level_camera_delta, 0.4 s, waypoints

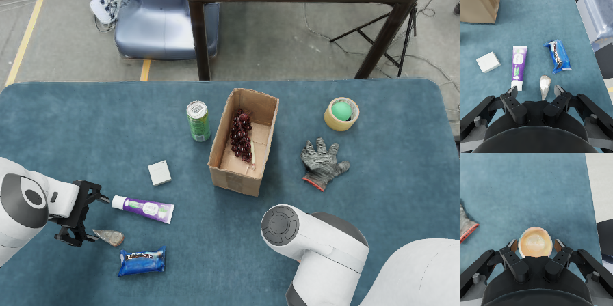R 215 838 92, 39 92 -1, -1 -1 -100, 85. L -319 789 153, 37 93 -7, -16 -1 -99, 85. Camera 871, 0 92 39, 100 0 0

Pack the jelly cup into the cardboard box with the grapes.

R495501501501500502501 L537481543501491506499
